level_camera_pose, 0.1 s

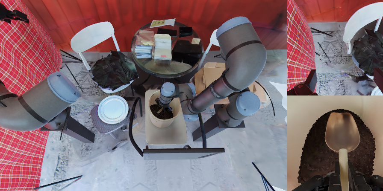R 125 1084 410, 0 100 0, 76 0 -65, 14. L -638 565 689, 0 87 49, 100 0 -1, 87. Camera 1004, -1 90 43, 100 1 0
R531771353500600500576500435014 L340641422500587549600500499087

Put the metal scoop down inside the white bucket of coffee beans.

R533789353500600500576500435000 L340641422500587549600500499088
